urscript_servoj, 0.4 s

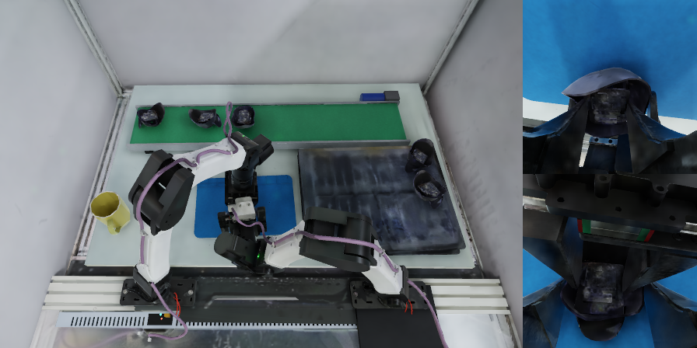R joints 79 123 57 29 66 33, 229 90 33, 96 15 -24, 15 -99 1, 75. L joints -39 115 82 -63 -4 -43, 237 94 44, -3 11 -99, 6 -99 -11, 39. Camera -173 9 950, 50 2 -86, 1 -100 -2
servoj([1.3723, 2.1390, 0.9973, 0.5107, 1.1534, 0.5758]) # right
rq_move(30) # right
servoj([-0.6885, 2.0053, 1.4246, -1.1049, -0.0688, -0.7489]) # left
rq_move(138) # left

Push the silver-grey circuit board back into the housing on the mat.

servoj([1.3721, 2.1393, 0.9957, 0.4842, 1.1493, 0.5798]) # right
rq_move(69) # right
servoj([-0.6881, 2.0208, 1.4299, -1.1034, -0.0665, -0.7492]) # left
rq_move(83) # left
